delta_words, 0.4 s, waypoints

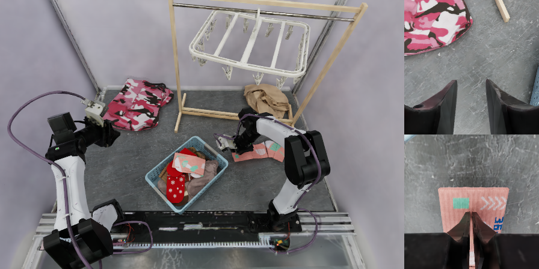R 187 840 490, -35 94 -2, -27 -8 96, 2. L -316 654 467, 38 43 82, 91 -1 -42, 32. Camera 891, 2 82 57, 100 -2 0

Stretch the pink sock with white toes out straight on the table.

R right 6 down 18 near 29 tipnear 3 ccw 4 tipright 8 close 2 L right 0 close 1
